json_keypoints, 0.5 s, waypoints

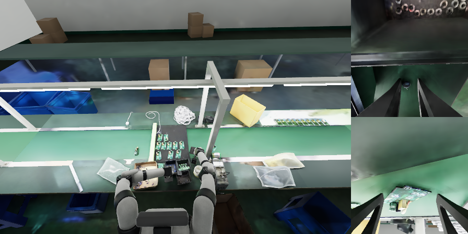R 615 -248 10, 47 -18 -86, 35 94 0, 76. L 360 18 12, -1 -1 -100, -99 -13 1, 24. Camera -87 -50 1213, 70 0 -71, -1 -100 -1
{"right": {"points": [558.7, -226.1, 113.8, 598.6, -292.6, 10.3, 632.2, -202.6, 10.0]}, "left": {"points": [360.9, 19.1, 132.0, 338.4, 15.4, 12.2, 381.6, 20.9, 11.8]}}

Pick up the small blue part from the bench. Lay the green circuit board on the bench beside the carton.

{"right": {"points": [557.1, -228.8, 111.9, 597.4, -292.6, 8.4, 629.4, -208.8, 8.0]}, "left": {"points": [361.3, 19.2, 132.1, 339.2, 15.5, 12.3, 381.9, 21.0, 12.0]}}
